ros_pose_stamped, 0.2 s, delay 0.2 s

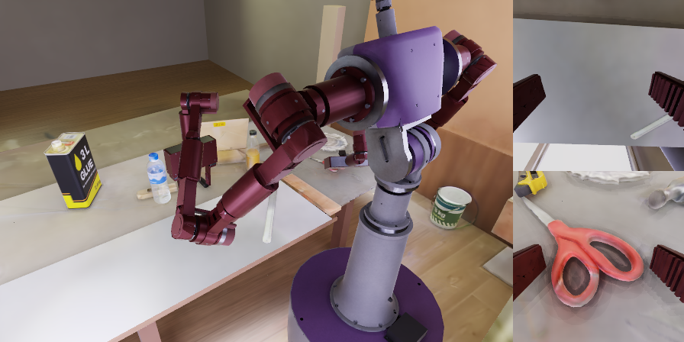R 314 -240 20, 66 -44 -61, -55 -84 0, 92. L 379 421 158, -1 2 -100, 3 -100 -2, 92. Camera -460 801 804, 67 -51 -55, -61 -79 0
right_pose: {position: {x: 0.3142, y: -0.2405, z: 0.0196}, orientation: {x: 0.860, y: -0.256, z: 0.422, w: 0.128}}
right_gripper: {position: 0.0915}
left_pose: {position: {x: 0.3788, y: 0.4205, z: 0.1581}, orientation: {x: -1.000, y: -0.015, z: 0.005, w: 0.010}}
left_gripper: {position: 0.0920}

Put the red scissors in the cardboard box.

right_pose: {position: {x: 0.3139, y: -0.2405, z: 0.0155}, orientation: {x: 0.860, y: -0.256, z: 0.423, w: 0.125}}
right_gripper: {position: 0.0919}
